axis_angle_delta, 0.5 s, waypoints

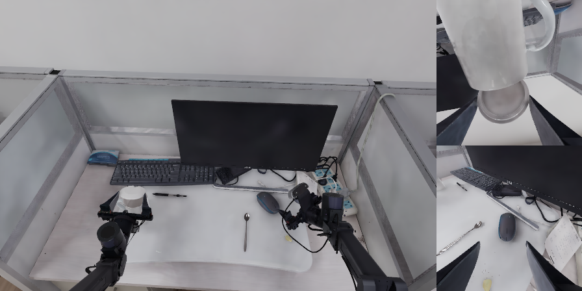R 452 -190 161, 61 60 -52, 70 -72 -1, 78. L 391 350 227, 100 9 -1, -9 99 11, 87. Camera -114 0 1009, 70 7 -71, 11 -99 0

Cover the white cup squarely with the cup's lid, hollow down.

right position: 0.0 0.0 0.0; rotation: -0.08 1.00 -0.05 0.1; gripper: 7.8
left position: 0.0 0.1 -0.5; rotation: -0.91 0.00 0.41 4.4; gripper: 4.6
